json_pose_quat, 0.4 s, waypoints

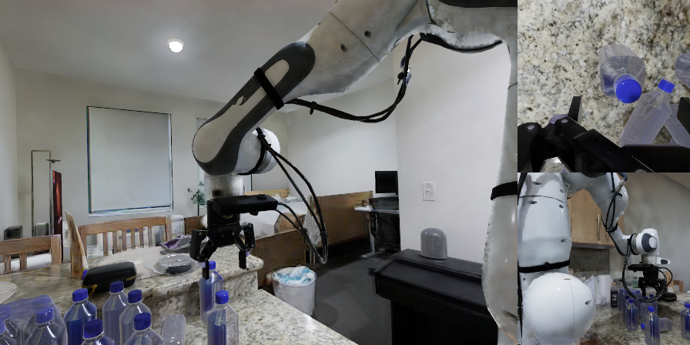R 493 59 222, 0 1 -100, 16 99 1, 88. Camera 37 404 440, 70 -71 1, -71 -70 -3
{"arm": {"position": [0.493, 0.059, 0.222], "rotation": [0.002, -0.083, -0.997, -0.005], "gripper": 0.088}}

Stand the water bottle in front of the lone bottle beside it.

{"arm": {"position": [0.503, 0.055, 0.225], "rotation": [0.001, -0.080, -0.997, 0.000]}}
